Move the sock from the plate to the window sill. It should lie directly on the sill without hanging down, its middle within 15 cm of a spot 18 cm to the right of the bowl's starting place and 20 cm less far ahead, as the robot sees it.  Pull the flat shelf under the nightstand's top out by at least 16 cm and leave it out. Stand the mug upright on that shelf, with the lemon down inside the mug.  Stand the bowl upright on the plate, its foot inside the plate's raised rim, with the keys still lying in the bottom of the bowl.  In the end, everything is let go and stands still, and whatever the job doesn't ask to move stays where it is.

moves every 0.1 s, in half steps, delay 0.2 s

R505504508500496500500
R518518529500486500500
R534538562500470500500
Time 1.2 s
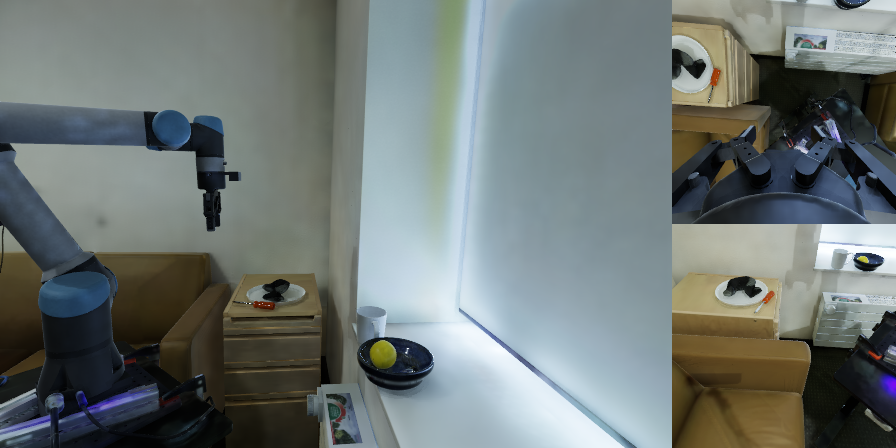C507 R414537484501600501520500402085

R547564595498452500500
R549592627498438500500
R540622652498426502500
R526650671498420502500
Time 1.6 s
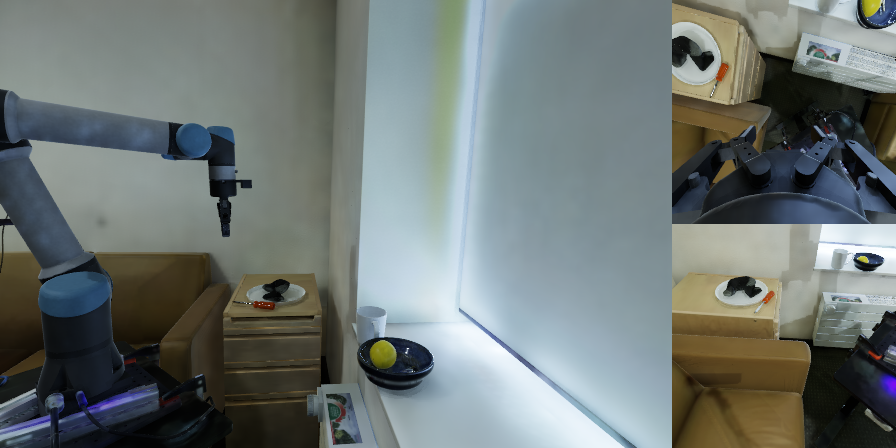C507 R420544496501600501539500408085

R500676678498414502500
R472696678498412500500
R445710666500412500500
R422718648498414502500
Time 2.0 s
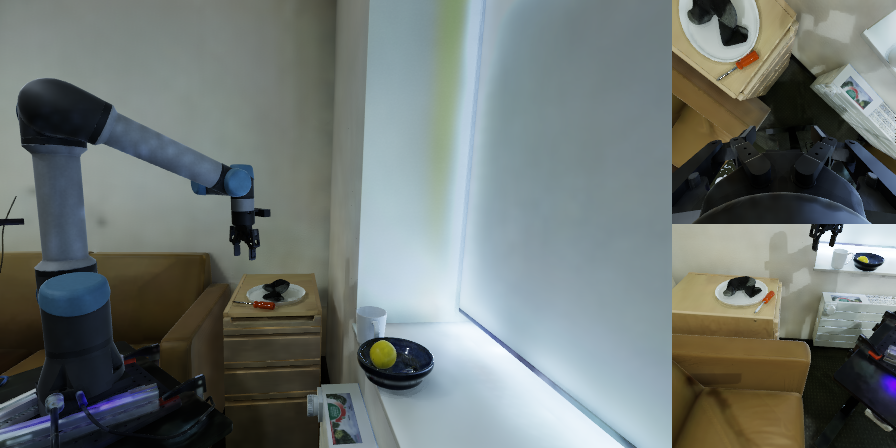C507 R424571526501600500579500438085

R406712621498420502500
R400696593498428502500
R404670565498440500500
R423632541498456500500
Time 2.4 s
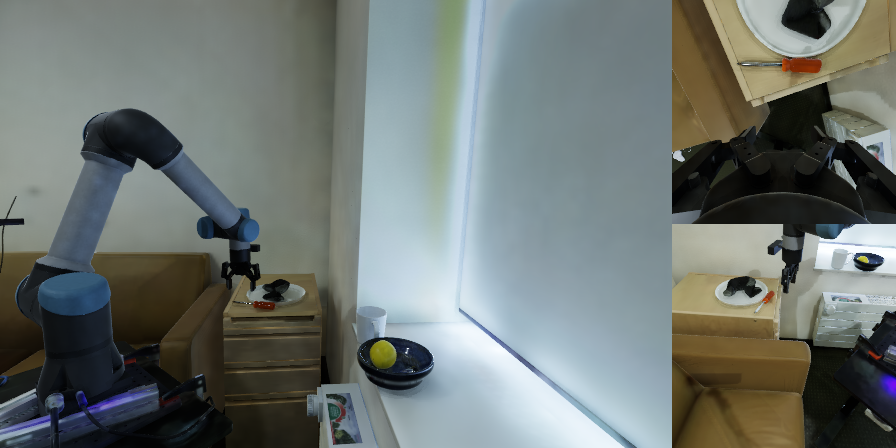C507 R411609552500600500599500486085

R447584522498472500500
R476538508500488500500
R492512501
R498504498
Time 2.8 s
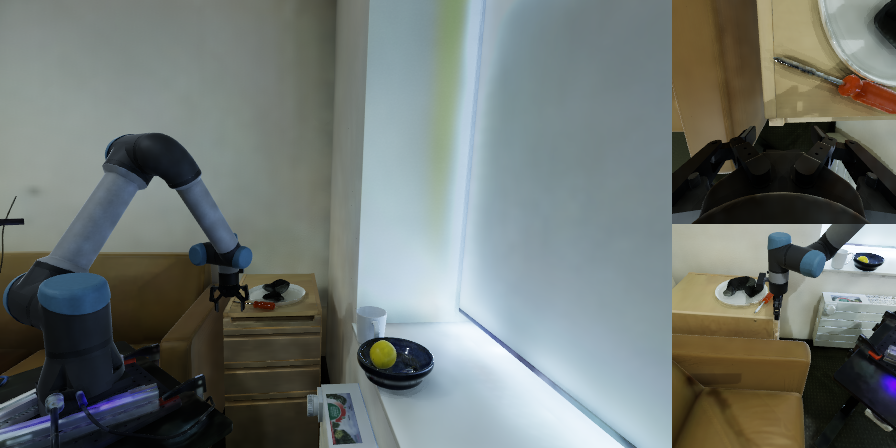C507 R398630560500600500599500512085

R496506496
R496506496
R498504496
R498502496
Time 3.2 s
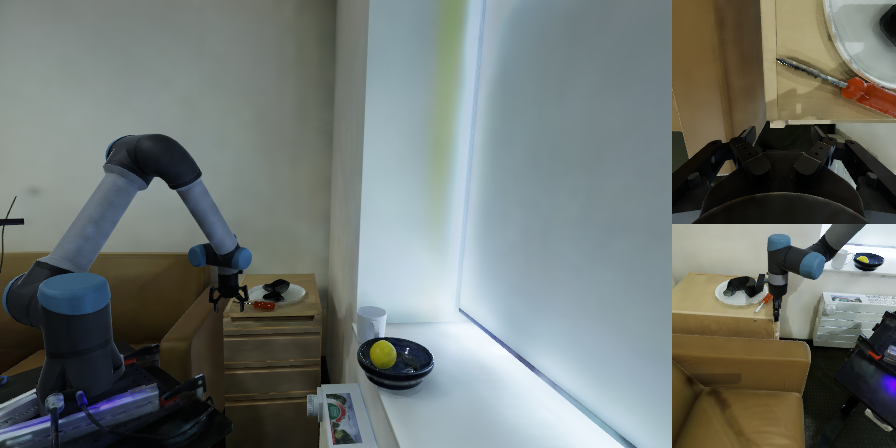C507 R398631560500600500599500513085

hold
hold
hold
R502510500500500500471
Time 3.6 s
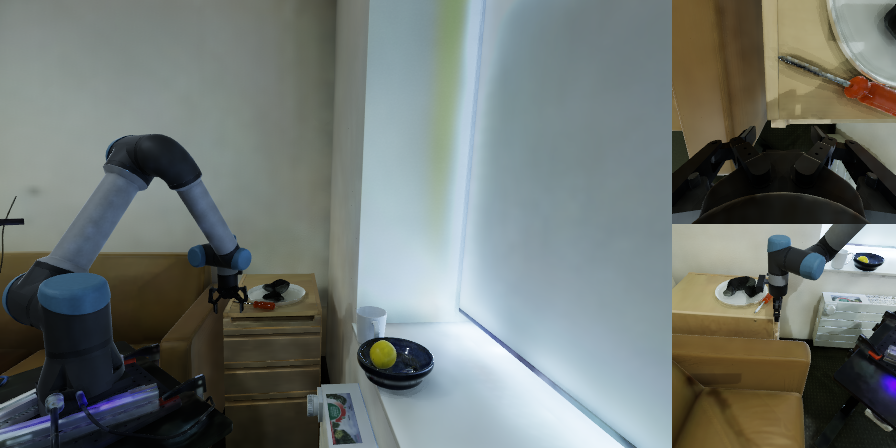C507 R398631560500600500599500513085

R504520498500500500471
R504530498500500500471
R502530498500500500486
R502530500
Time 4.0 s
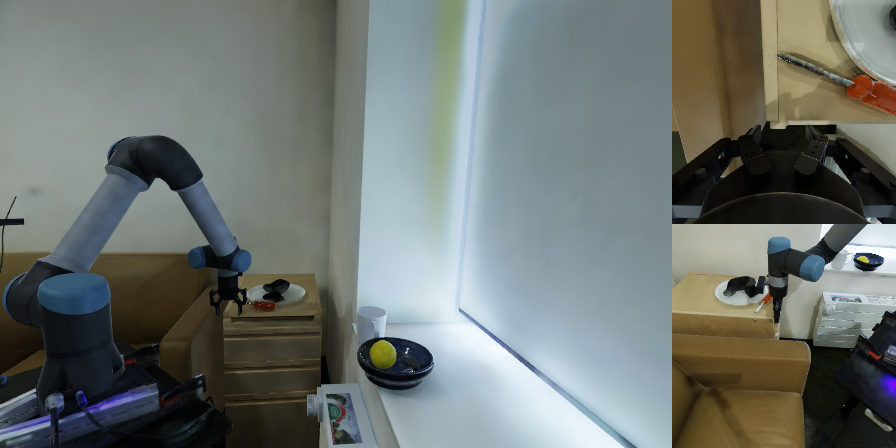C507 R398633560500600500599500513063

R502528500
R504518500
R506508500
R508500501
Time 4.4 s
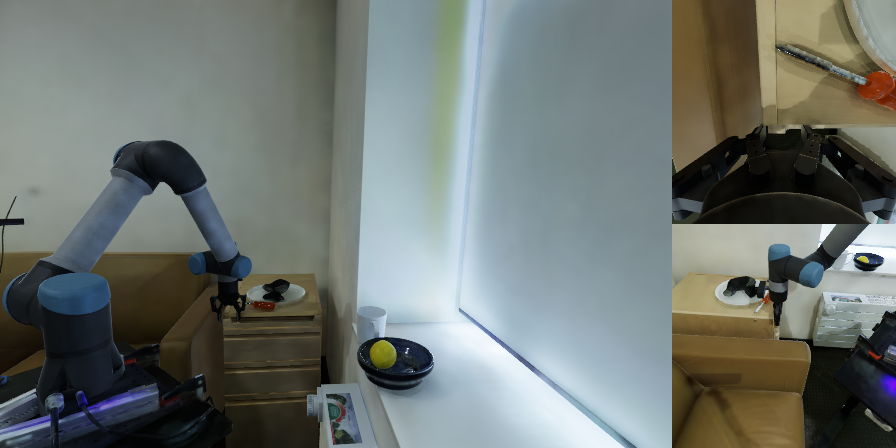C507 R398638559500600500599500513056

R508498501
R508498503
R508498503
R510496503
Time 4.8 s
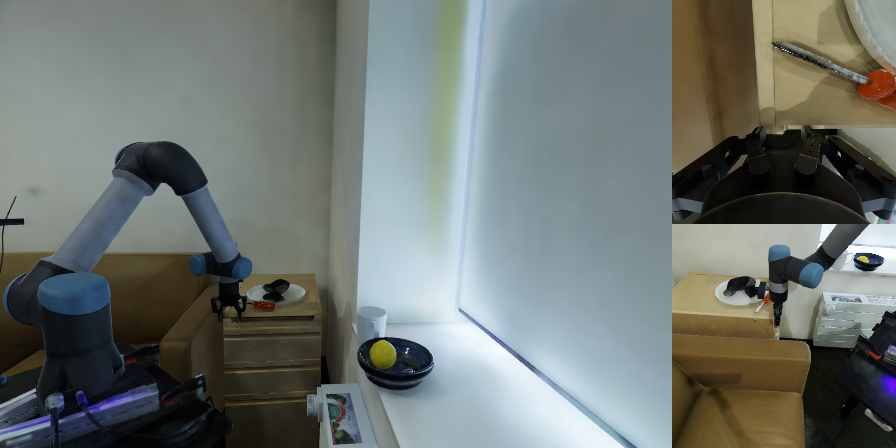C507 R399639559500600500599500513056

R510496501
R510496501
R510496501
R512496497
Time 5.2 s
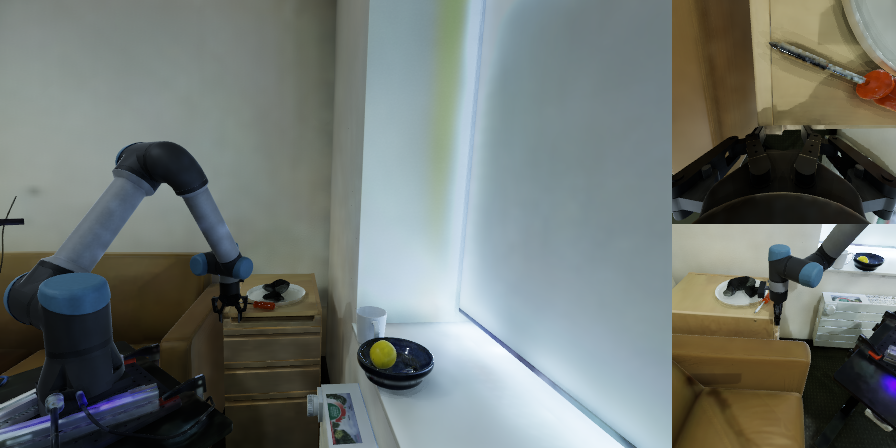C507 R399638559500600500599500513056

R512496495
R511496491
R511494489
R513494487
R513494487
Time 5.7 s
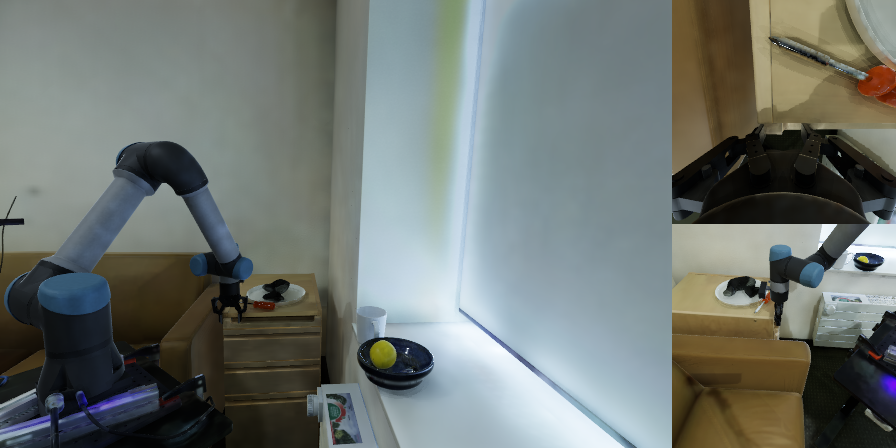C507 R399639558499600500599501513056

R513494487
R513492487
R513492483
R513494481
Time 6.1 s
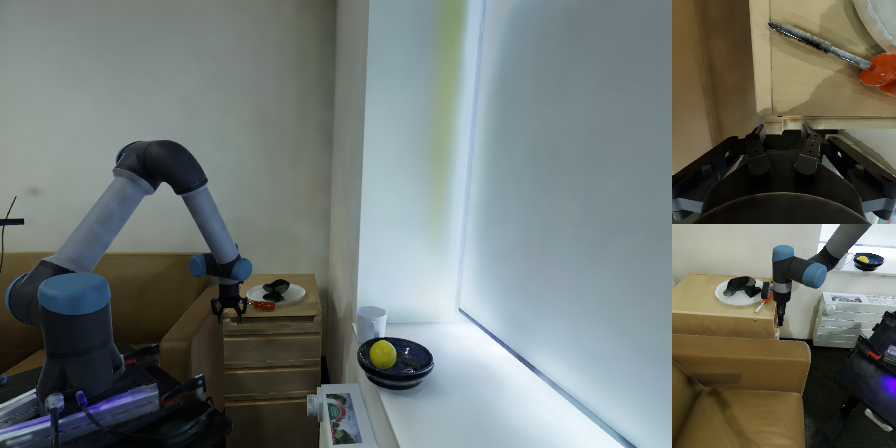C507 R400639556499600500599501513056

R512494475
R512492473
R514492471
R514492471
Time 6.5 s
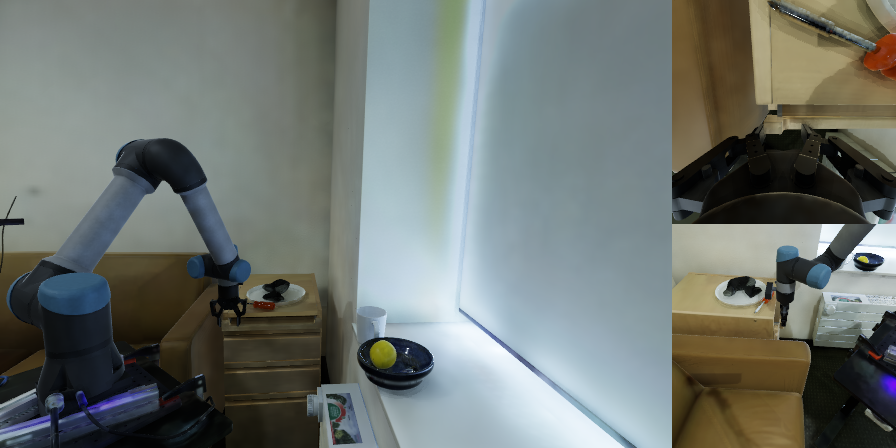C507 R400639552499600499599501513056

R514492471
R514492469
R514492471
R514492471
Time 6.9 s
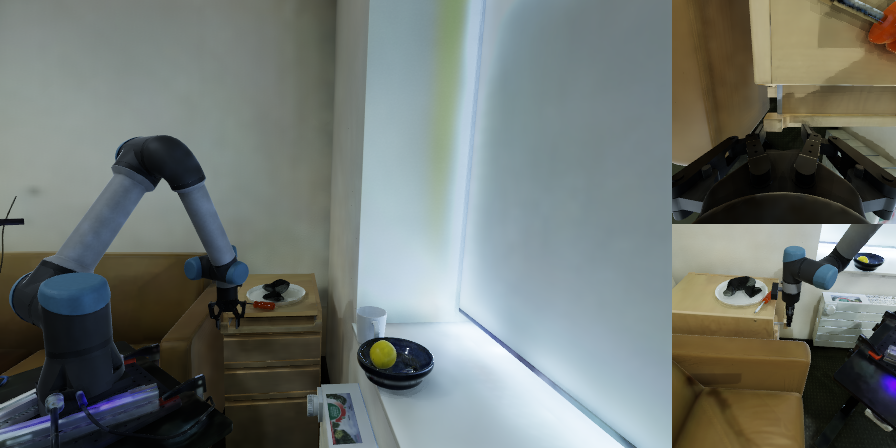C507 R401639546499600499599501513056

R512492471
R514492471
R514492471
R514492471
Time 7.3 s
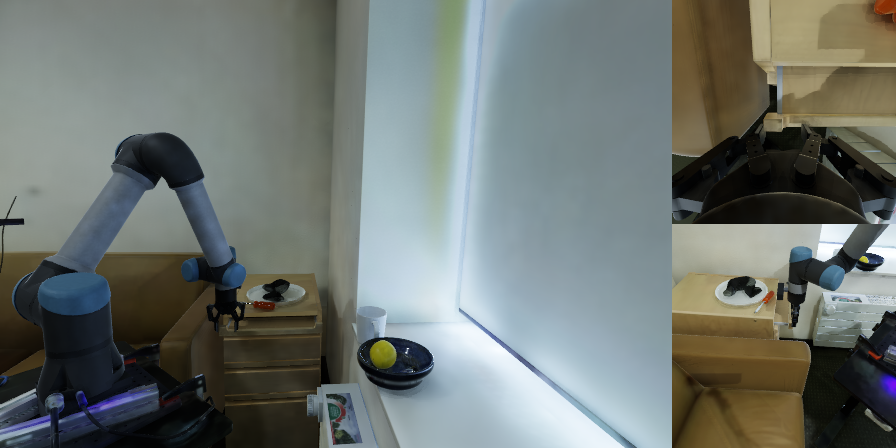C507 R401639540499600499599501513056

R512492471
R512492471
R514492471
R514492471
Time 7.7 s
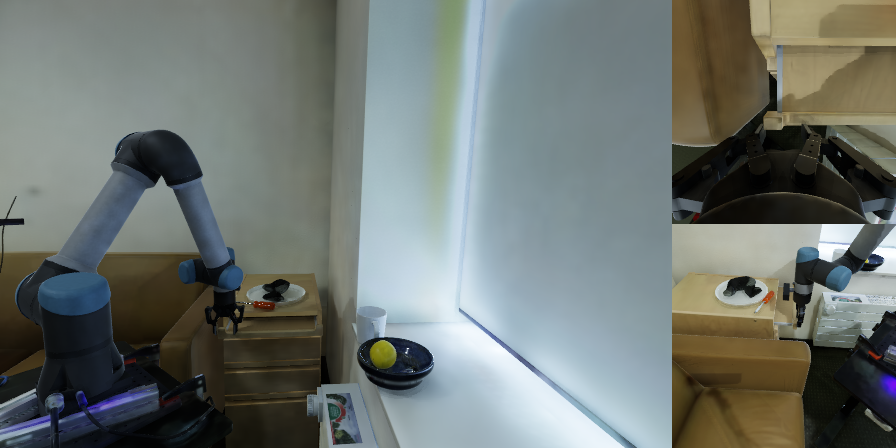C507 R402639535499600499599501513056

R512492471
R508494471
R508494471
R508494471
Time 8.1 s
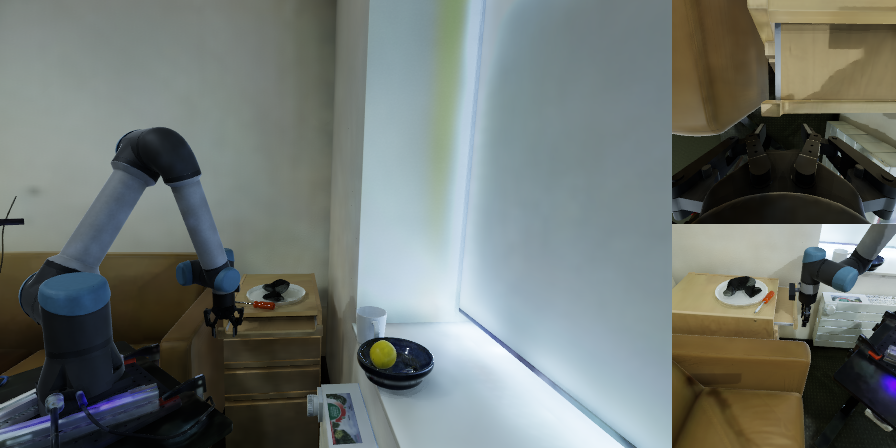C507 R403639529500600499599500513056

R510492471
R508494471
R508494471
R508494471
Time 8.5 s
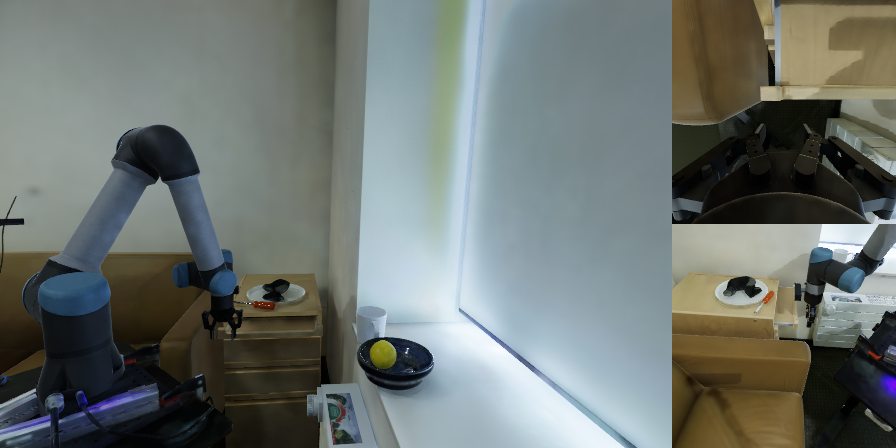C507 R404639524500600500599500513056

R508494471
R508494471
R502494476
R497494482
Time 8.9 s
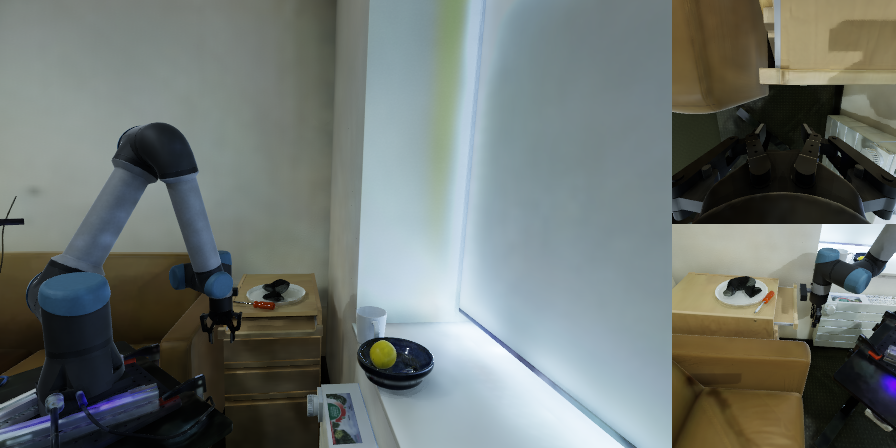C507 R405639518500600500599500513056

R491490491
R492486495
R496474500500500500520
R498468502500500500520
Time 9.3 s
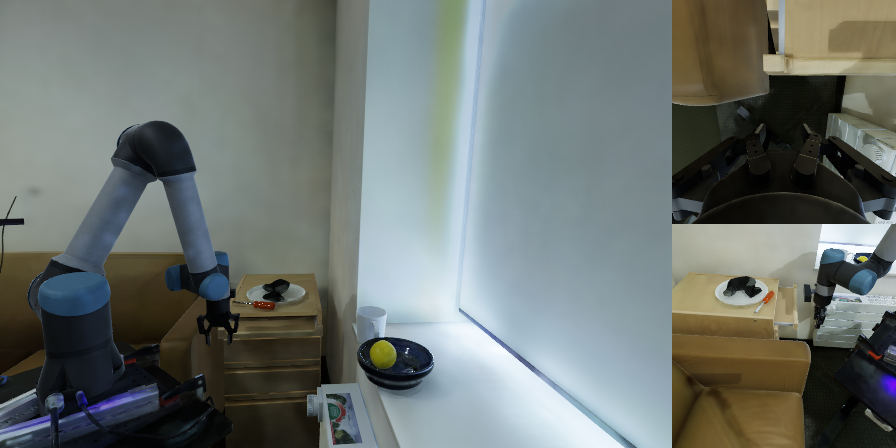C507 R404638515500600500599500513056

R502464504500500500520
R502464502502500498507
R502464502
R502462502
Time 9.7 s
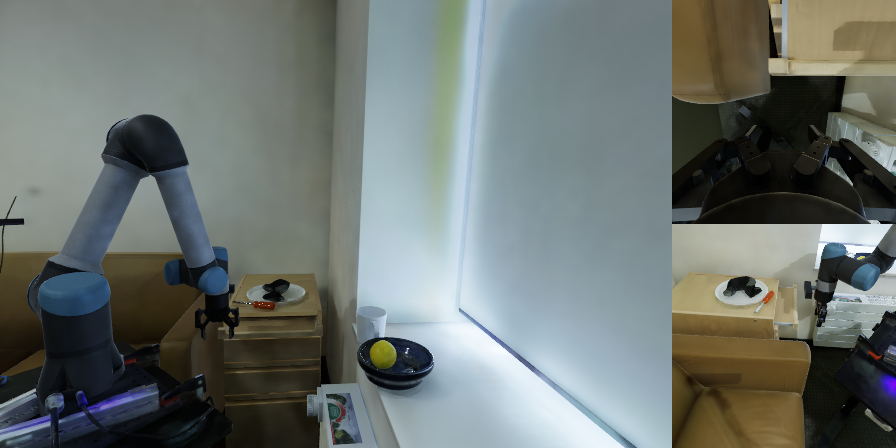C507 R403634514499600499599501513076

R502464504
R504462504
R504474504
R504484504
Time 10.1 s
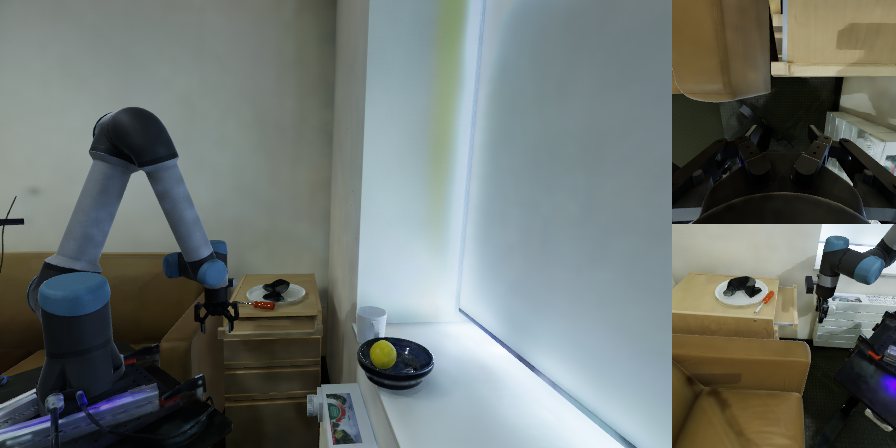C507 R403628514500600499599501513076

R502494504
R502496504
R502496504
R502496502
R502496502
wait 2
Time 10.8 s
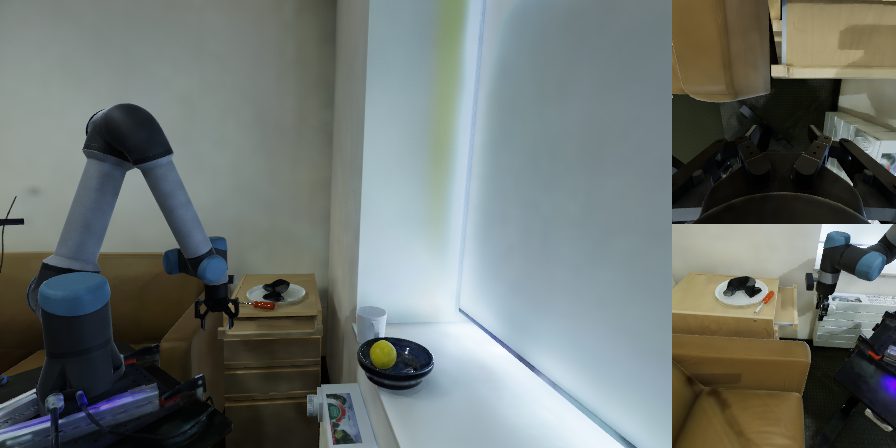C507 R403626515500600500599500513076

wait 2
R500506532
R497520604
R483534670
R475538660
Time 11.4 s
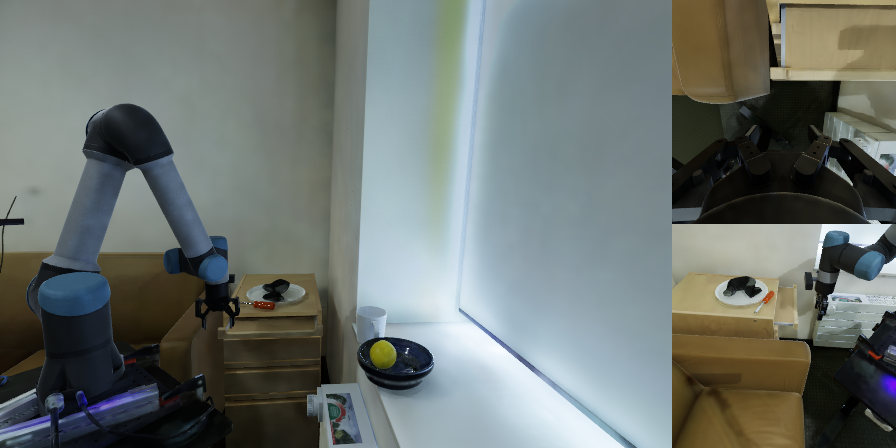C507 R403626518500600500599500513076

R480524586
R492512523
R498504498
R498504498
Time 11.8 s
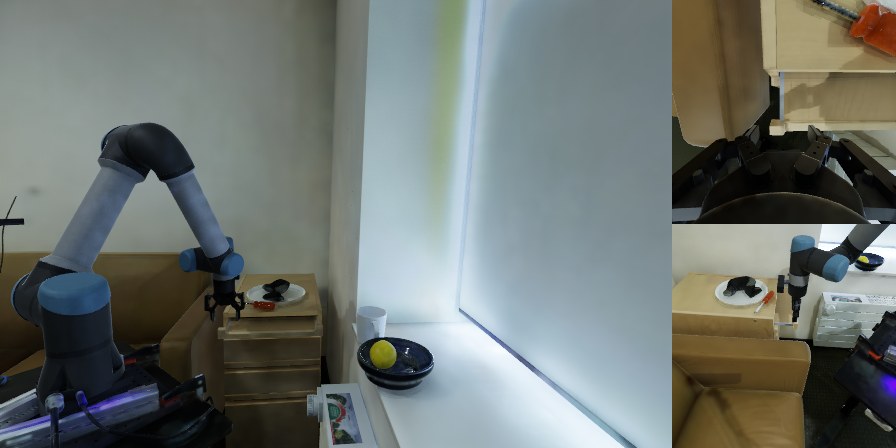C507 R400630541500600500599500513076

R498504498
R498504498
R498504498
R498504498
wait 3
R507506508500500500480
R515510515500500500480
R521514521500500500481
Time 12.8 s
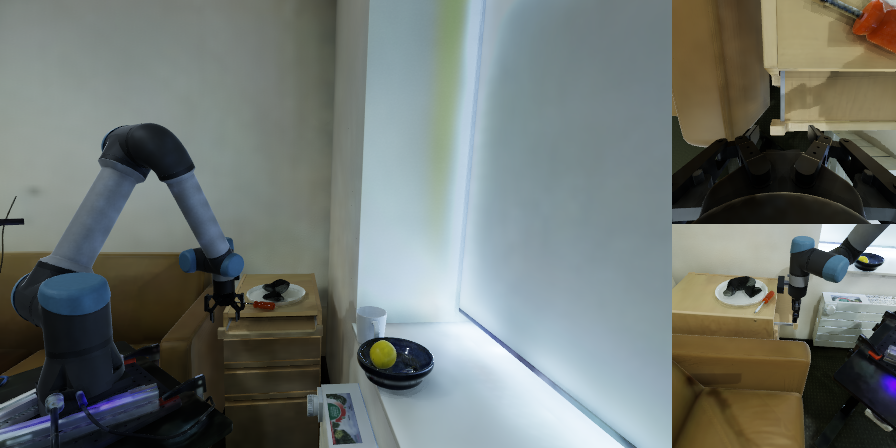C507 R400631541500600500599500513075

R523514520500500500495
R515520513
R509526507
R502526502
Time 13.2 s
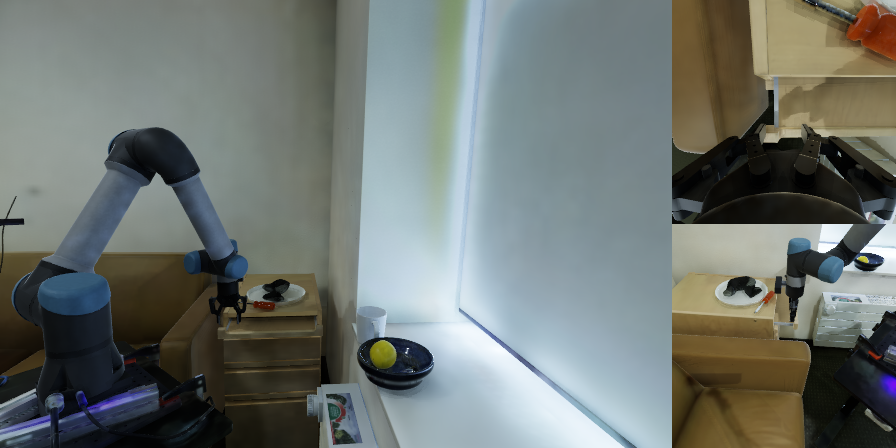C507 R403633544500600500599500513056

R504522502
R504512500
R504506500
R502502498
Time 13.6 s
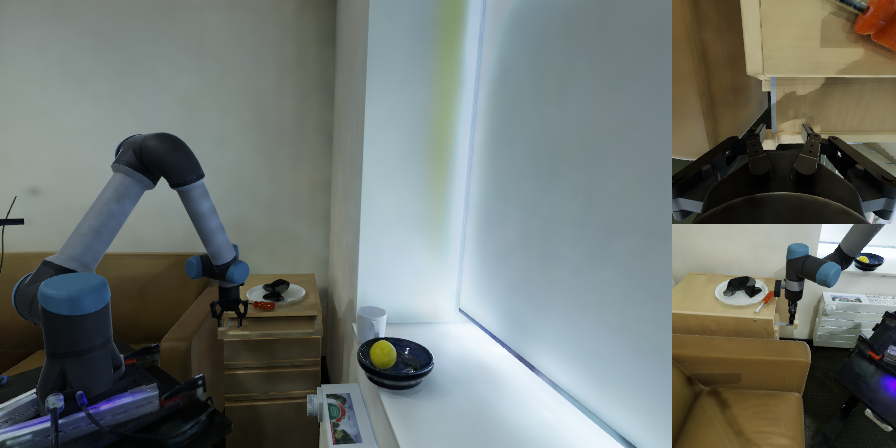C507 R404638544500600500599500513056

R502500496
R504500494
R504500494
R504498494
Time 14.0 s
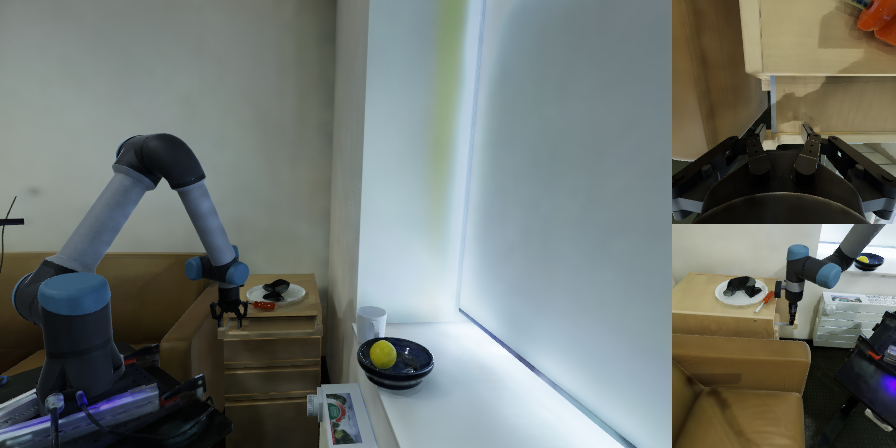C507 R404638544500600500599500513056

R504498494
R505498490
R505496490
R505496486
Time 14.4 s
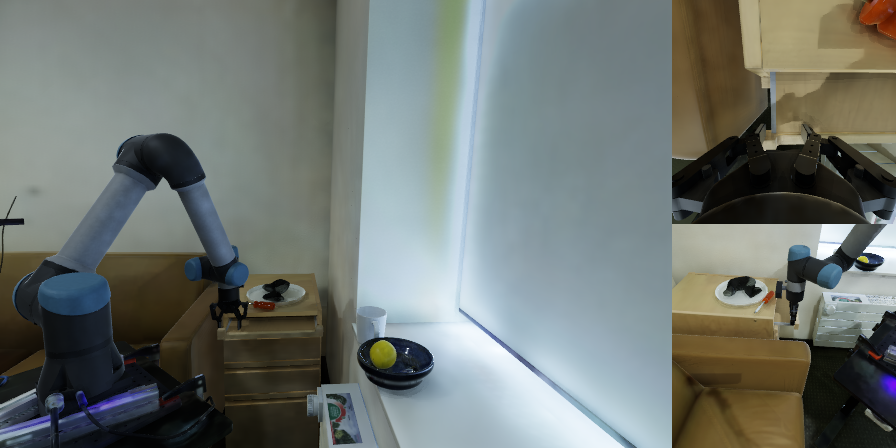C507 R404639543500600500599500513056

R505494486
R507494480
R506494478
R506494474
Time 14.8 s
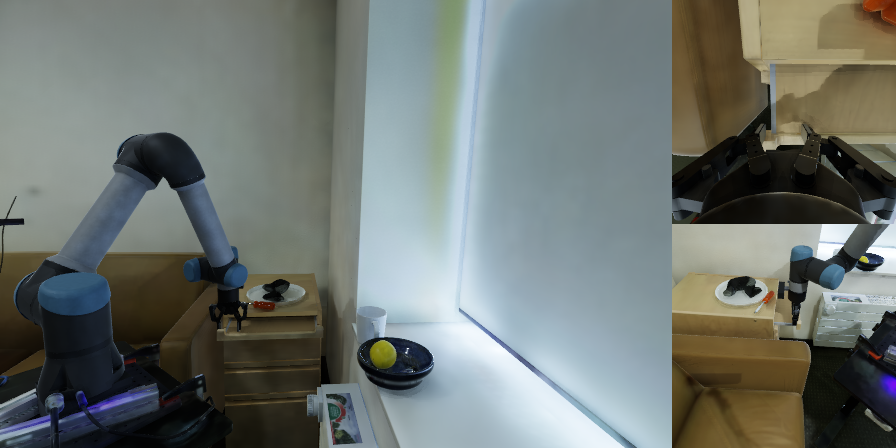C507 R404639540500600499599500513056

R506494474
R508494471
R508494471
R508494471
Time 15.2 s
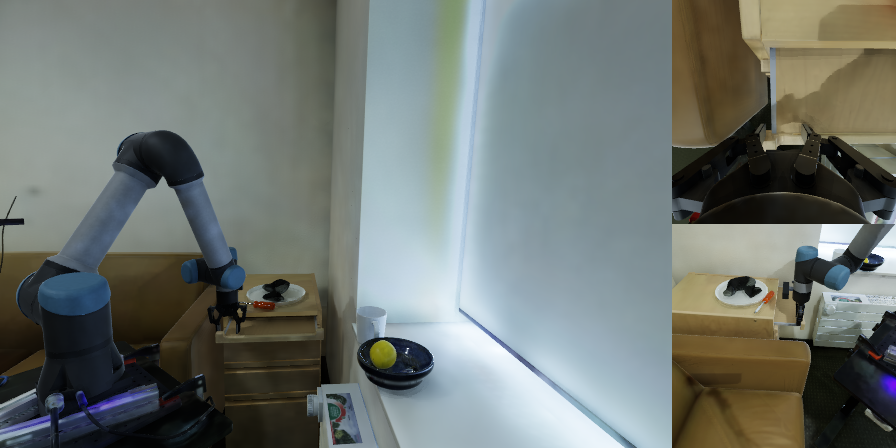C507 R404639536500600499599500513056

R508494471
R508494471
R508494471
R508494471
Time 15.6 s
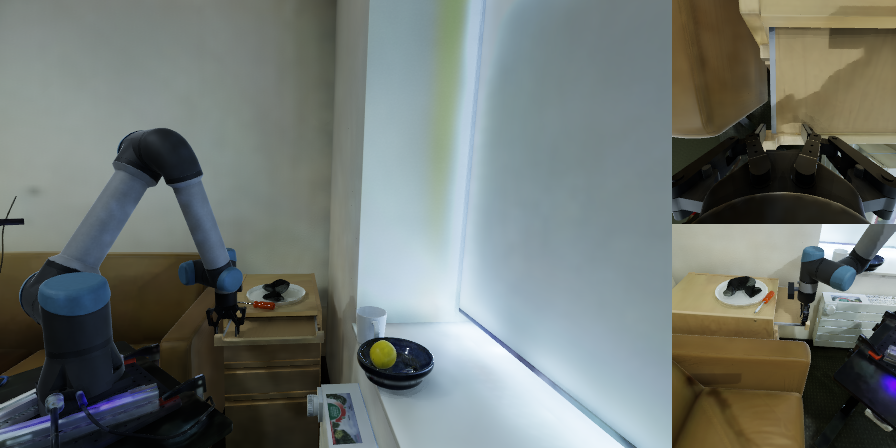C507 R405639530500600499599500513056

R508494471
R508494471
R508494471
R507494482
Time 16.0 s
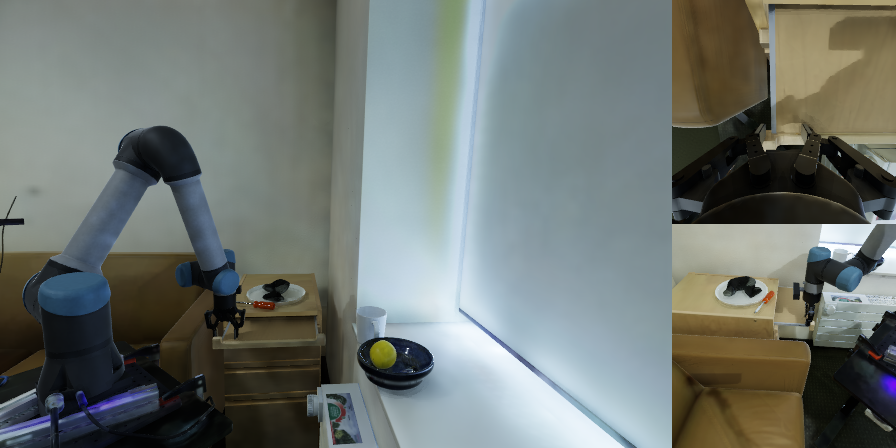C507 R406639525500600499599500513056

R505494490
R504494502
R502492506
R503488510
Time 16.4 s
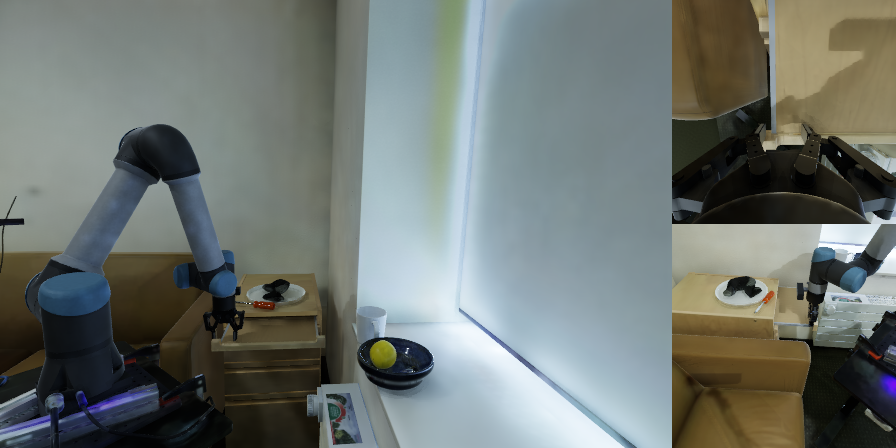C507 R406639522500600499599500513056

R503484508
R504474506502500500520
R504468506502500500520
R504462506502500500520
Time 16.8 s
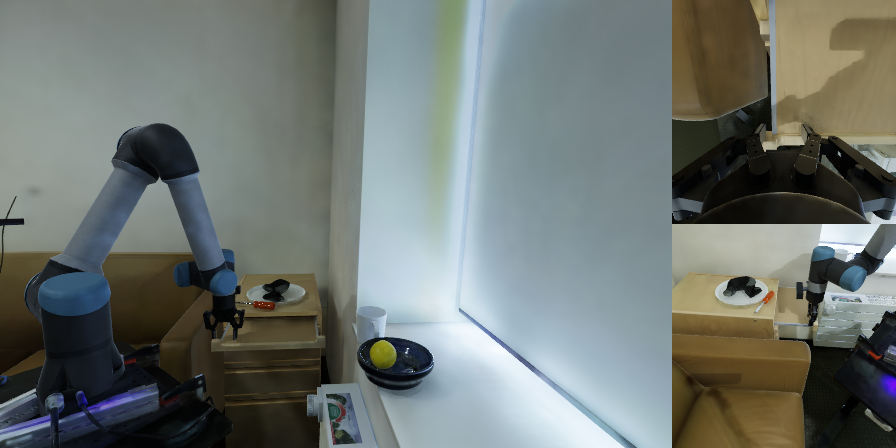C507 R406638523500600499599500513056

R504464504500500498507
R504462504
R504462504
R504460504
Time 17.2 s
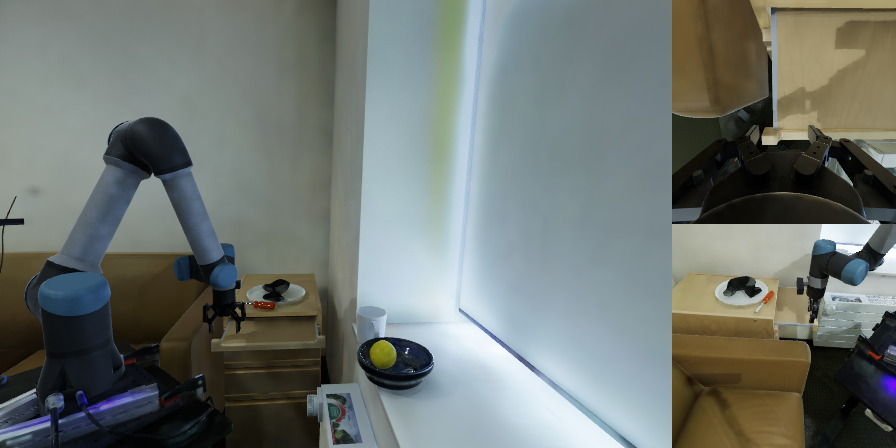C507 R406633523499600499599501513076

R504462504
R504462506
R504462506
R504472506
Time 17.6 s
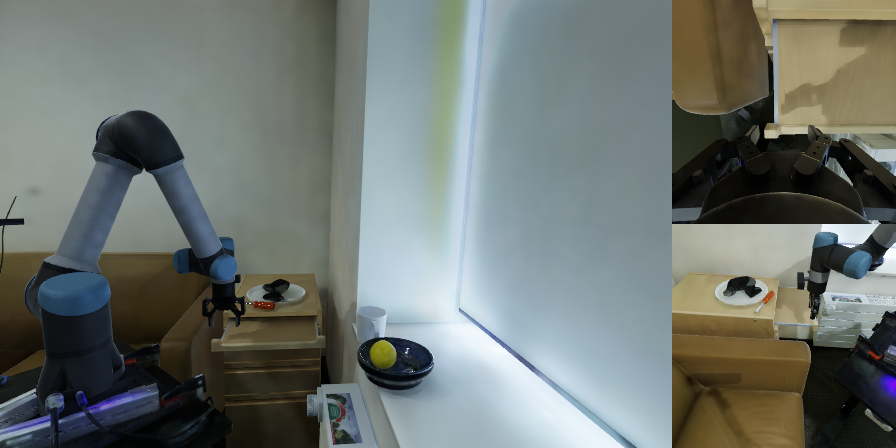C507 R406627523500600499599501513076

R504484504
R504492504
R504492504
R502494504
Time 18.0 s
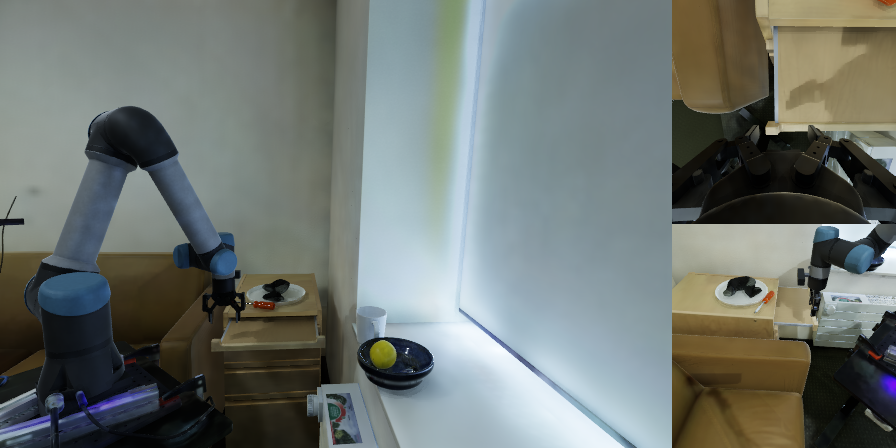C507 R406624523500600499599500513076

R502494504
R502496502
R502496502
hold
hold
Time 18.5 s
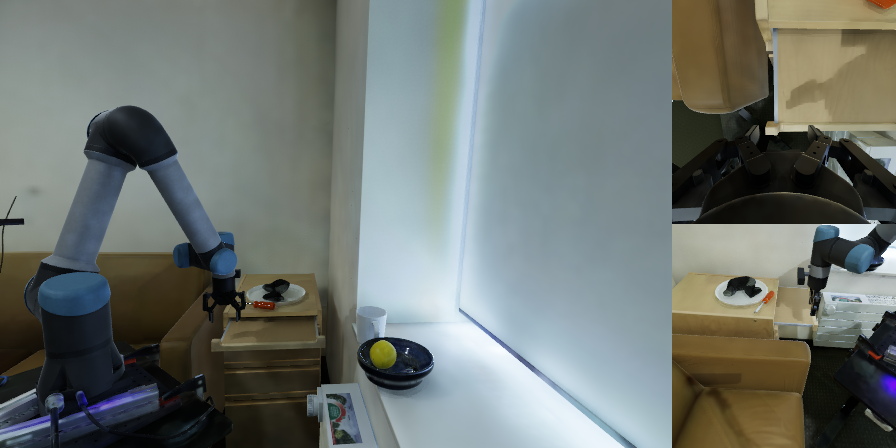C507 R406623523500600499599500513076

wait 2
R504500506
R513498521500498500500
R527494544500496500500
R539492568500494502500
R550490589500492502500
R559490606500488502500
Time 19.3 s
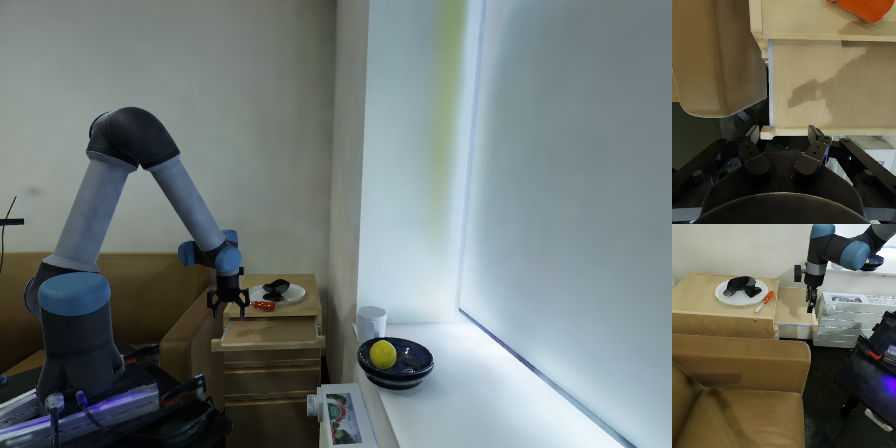C507 R410622528500600500599500514076

R564488622498486500500
R565484632498486500500
R564482640498486500500
R562480644500484502500
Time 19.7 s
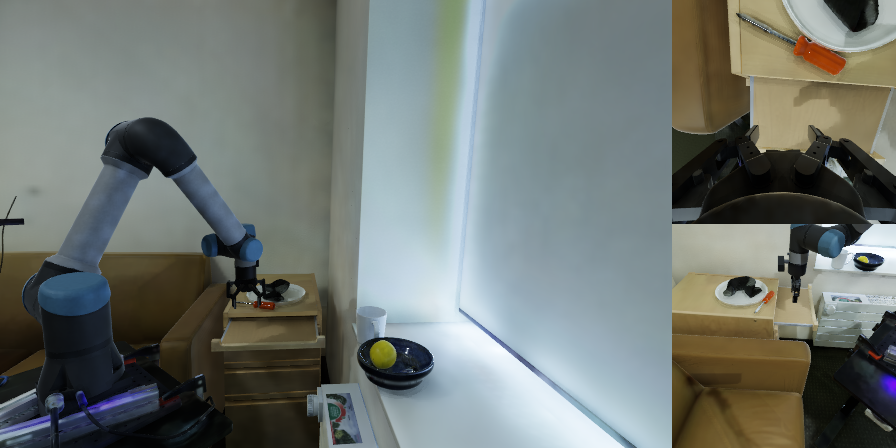C507 R421618548500600500598500521076

R558480646498484502500
R552478645498484502500
R543478637498484500500
R537478628498484500500
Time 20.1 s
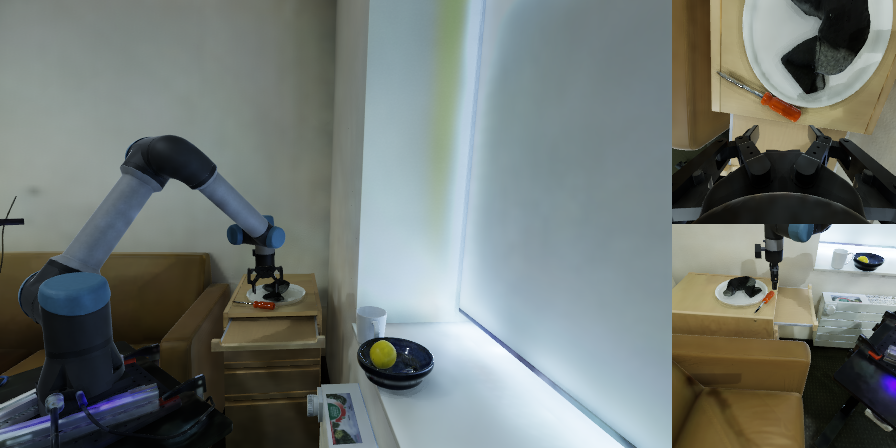C507 R433613574500600500595500530076

R528478618498484500500
R521482605498484502500
R512484593498486502500
R507488580498488502500
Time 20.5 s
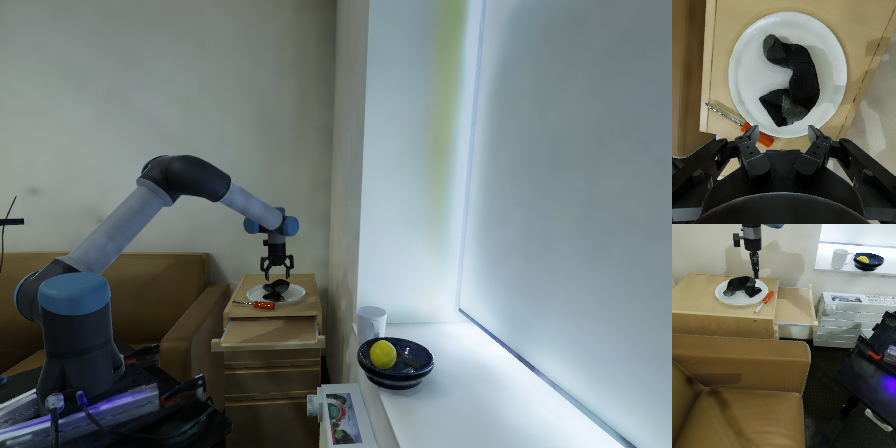C507 R440606598500600500592500539076

R502492566498490500500
R501496550500490500500
R498502534498492500500
R497506520
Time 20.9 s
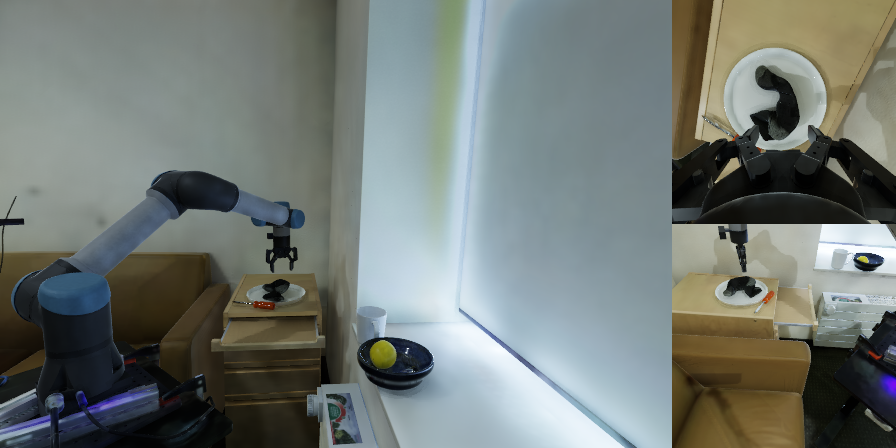C507 R442602612500600500589500545076

R495510508
R496512502
R496514500
R498514498
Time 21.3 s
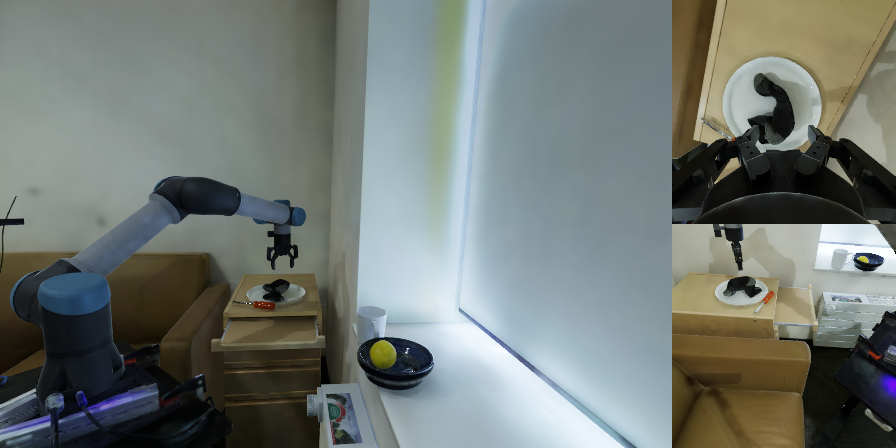C507 R442601616500600500588500548076

R498514498
R498514498
R498510500
R498506500
hold
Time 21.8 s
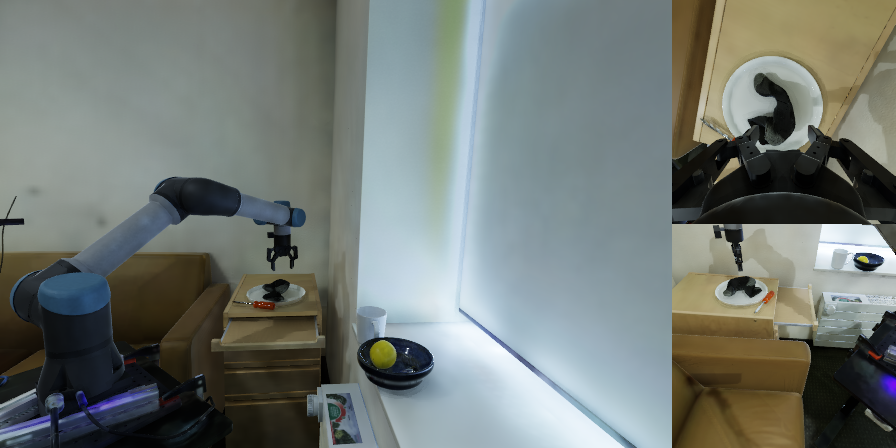C507 R441602616500600500588500548076

hold
hold
R498510502
R498518506
R497526508
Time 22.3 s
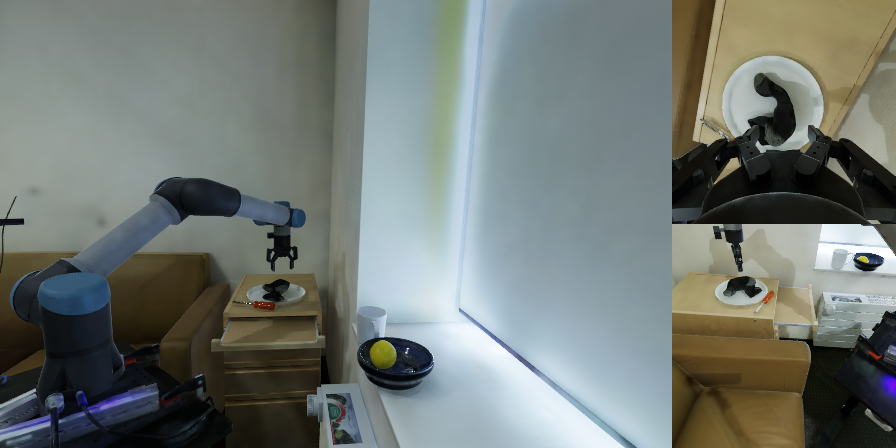C507 R441602616500600499588500548076

R497528510
R497528510
R497528512
R497526512
